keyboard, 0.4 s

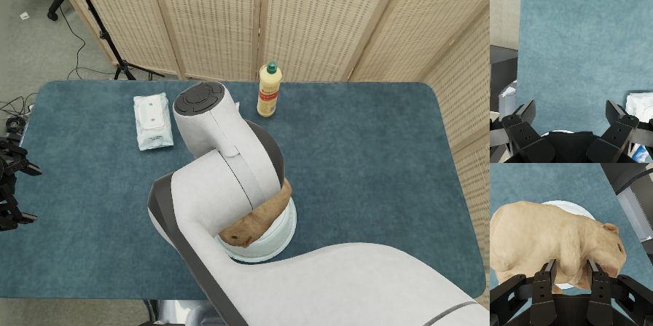R -1 628 161, 16 97 -16, -49 -6 -87, 38. L -396 534 144, 8 100 -1, -17 2 99, 85. Camera 852, 1 93 37, 100 -1 0

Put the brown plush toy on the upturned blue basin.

R> a2 r23 w3 x1
